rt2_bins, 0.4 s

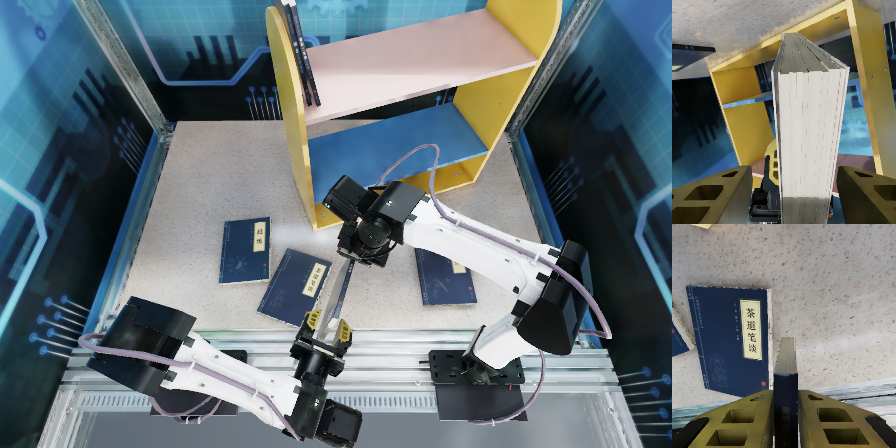R 199 -34 176, 14 20 -97, -33 -92 -24, 10. L 70 16 155, 92 -28 -27, 34 91 24, 43. Camera -114 0 849, 50 0 -86, 0 -100 -1

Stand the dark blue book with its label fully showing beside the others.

0 136 123 164 124 91 132 255 111 132 133 128 128 120 90
